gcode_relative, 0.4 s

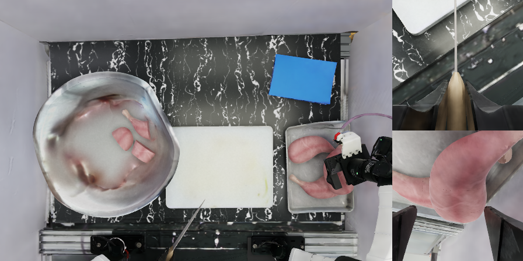R 294 -489 89, -4 2 -100, 36 -93 -3, 87. L 26 92 104, 65 -41 -64, -54 -84 -1, 20. Camera 455 0 852, -2 1 -100, 0 -100 -1

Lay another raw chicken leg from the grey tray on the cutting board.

T1 G91 G1 X-0.6 Y0.3 Z-17.2 A0.0 B-0.1 C0.2 S88.0
T2 G91 G1 X0.0 Y0.0 Z0.0 A0.0 B0.0 C0.0 S0.0
